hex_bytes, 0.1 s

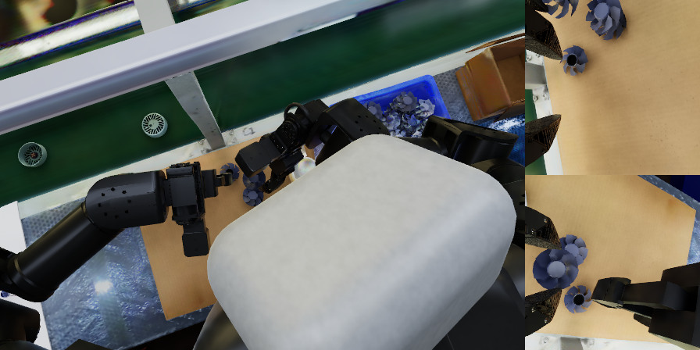R -19 761 110, -40 88 -27, -57 -1 82, 50. L -134 774 109, -1 98 21, -100 1 -8, 70. Camera 847, 0 99 15, 100 0 0

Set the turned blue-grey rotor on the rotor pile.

8087DB8208008008008078008008008008008003E1
